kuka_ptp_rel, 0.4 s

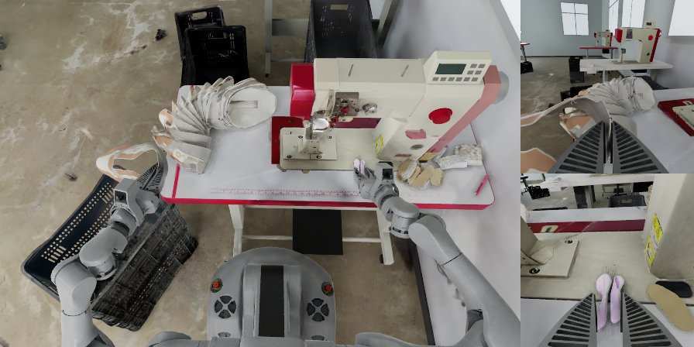R joints -60 -88 -7 -122 113 -35 -33, 623 -316 27, 78 12 -61, 9 -99 -7, 34. L joints 81 50 -58 -139 -101 73 22, 519 350 212, 93 -20 -30, -21 -98 2, 8. Camera 1 11 1124, 48 3 -88, 3 -100 -2

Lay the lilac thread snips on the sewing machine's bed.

R: PTP_REL {A1 21.21, A2 18.76, A3 -12.95, A4 6.32, A5 -3.05, A6 -14.22, A7 -13.64}
R: GRIP(0.0)
L: PTP_REL {A1 11.08, A2 -0.60, A3 -3.35, A4 2.22, A5 3.25, A6 -6.04, A7 6.73}
L: GRIP(0.0)
